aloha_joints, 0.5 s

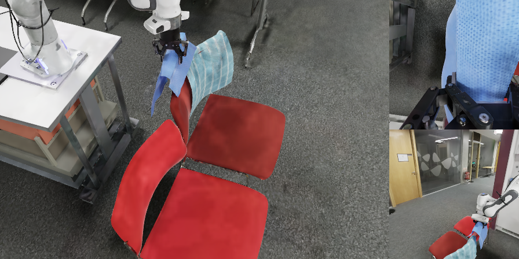R joints 45 14 -34 -132 8 144 82, 521 89 872, 3 -5 -100, 97 24 2, 61. Camera 938 -782 1705, -21 56 -80, 94 35 0
[0.789, 0.243, -0.594, -2.310, 0.145, 2.521, 1.432, 0.70]

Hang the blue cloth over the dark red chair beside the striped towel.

[0.705, 0.369, -0.501, -2.257, 0.241, 2.594, 1.352, 0.27]
